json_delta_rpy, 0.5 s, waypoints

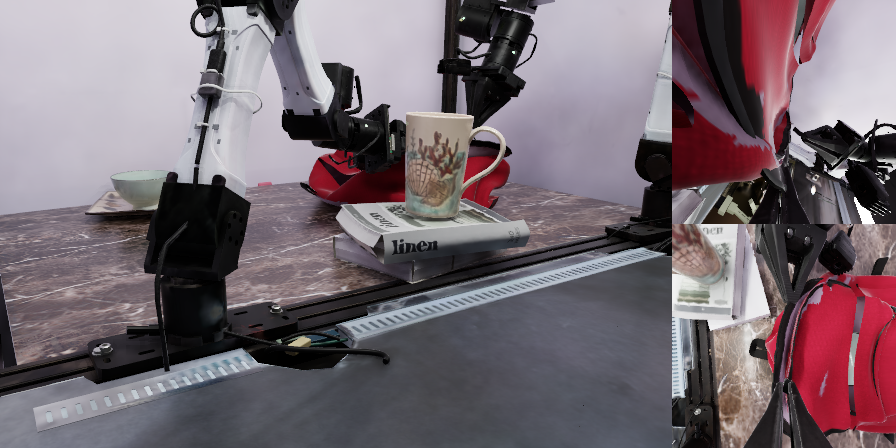R 239 -193 179, 3 44 -90, 100 -8 0, 8. L 255 -81 140, -7 -98 -21, 42 -22 88, 3. Camera -552 563 269, 83 -49 -25, -51 -86 -1

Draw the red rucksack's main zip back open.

{"right": {"position": {"x": 4.4, "y": 23.0, "z": 0.0}, "rotation": {"roll": -1.0, "pitch": -0.7, "yaw": -0.7}, "grip": 0.00}, "left": {"position": {"x": -0.7, "y": 0.5, "z": -2.3}, "rotation": {"roll": 0.7, "pitch": 0.6, "yaw": 0.3}, "grip": 0.00}}
